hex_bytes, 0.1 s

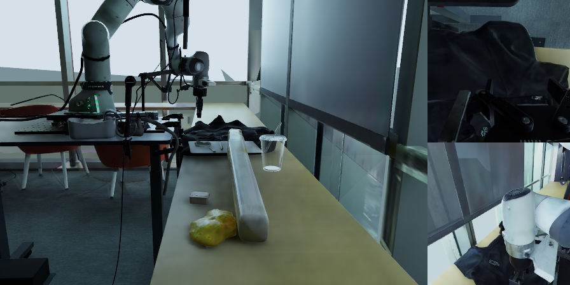R -82 278 1896, -6 100 -1, -9 1 100, 89. Camera 365, 0 22 98, 100 0 0

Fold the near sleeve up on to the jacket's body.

82D7D97FE803807814002
